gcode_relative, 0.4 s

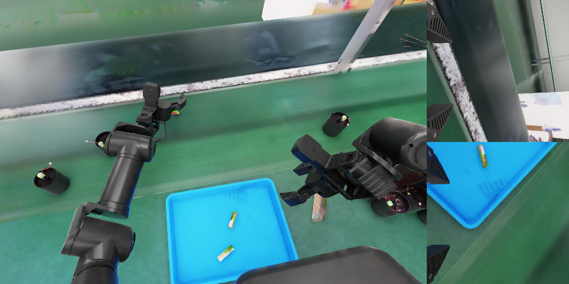R 311 -196 151, 25 24 -94, 68 -73 0, 87. L 780 122 123, 87 -31 -38, -38 -92 -10, 87. Camera 142 73 784, 49 -10 -87, -19 -98 0

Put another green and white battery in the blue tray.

T1 G91 G1 X0.0 Y0.0 Z0.0 A0.0 B0.0 C0.0 S87.6
T2 G91 G1 X-9.1 Y10.2 Z-65.6 A-2.0 B6.6 C11.5 S88.4
